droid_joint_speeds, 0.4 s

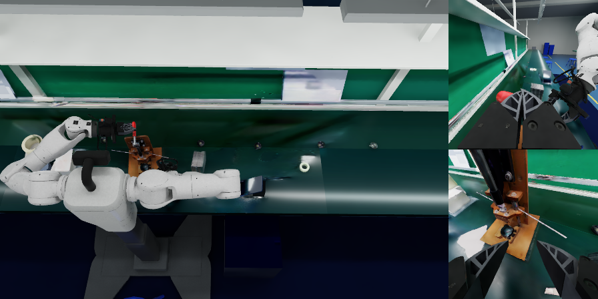R joints -32 -6 -33 -138 63 -3 -34, 259 -144 123, 62 41 -67, 48 -87 -9, 53. L joints 60 -40 -46 -114 -47 20 -37, 373 -42 321, 15 -95 -26, -99 -16 0, 0. Camera -487 -469 1817, 45 0 -89, 1 -100 1

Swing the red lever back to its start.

[0.00, 0.00, 0.00, 0.00, 0.00, 0.00, 0.00, 0.40, -0.06, -0.10, 0.06, 0.24, 0.08, -0.11, -0.11, 1.00]
